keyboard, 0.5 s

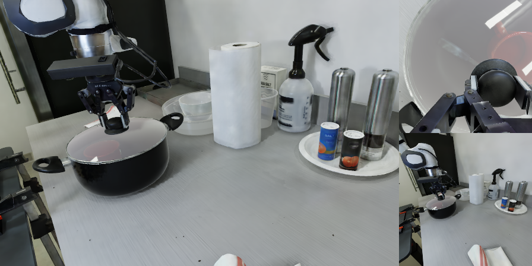R -233 239 594, 0 100 1, -100 0 8, 46. Camera 384, -4 43 90, 100 10 0

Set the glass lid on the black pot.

> x40
